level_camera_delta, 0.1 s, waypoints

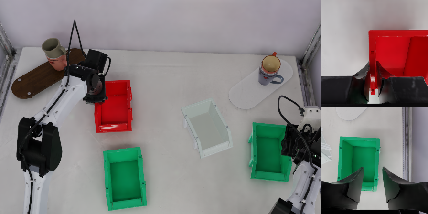R 408 1062 502, 2 63 78, 100 3 -4, 42. L -220 1113 686, -3 91 41, 100 1 7, 10. Camera 1196, 0 86 51, 100 0 0

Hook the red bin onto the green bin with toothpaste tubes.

R500500500499500501501 L499487503503500499490
